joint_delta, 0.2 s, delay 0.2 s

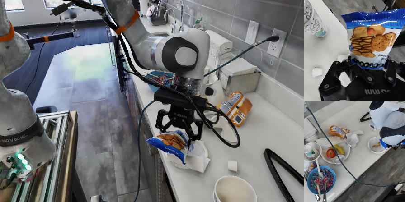R joints -21 20 15 -129 -35 128 -31, 454 -124 95, -27 -35 -90, -78 63 -1, 80. Camera 299 -532 564, 17 81 -56, 97 -23 -3

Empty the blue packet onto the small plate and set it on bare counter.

R585592483616439341581460
